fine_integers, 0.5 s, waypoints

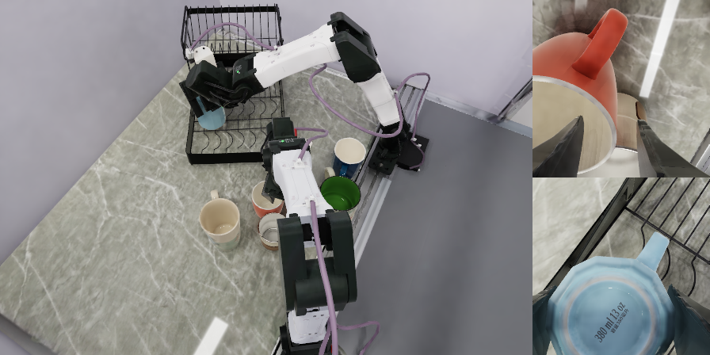R 515 -133 136, 77 -37 -51, -42 -91 2, 74. L 188 36 99, 7 -25 -97, -98 -18 -2, 39. Camera 32 390 862, 25 -44 -86, -88 -47 -1
51480,-13332,13611,24960,-5276,14048,7409,18803,3617,9870,22764,-19122,3253,3910

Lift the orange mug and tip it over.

51321,-12972,10450,25109,-5203,13966,3360,18714,3962,8204,22859,-19187,2944,0
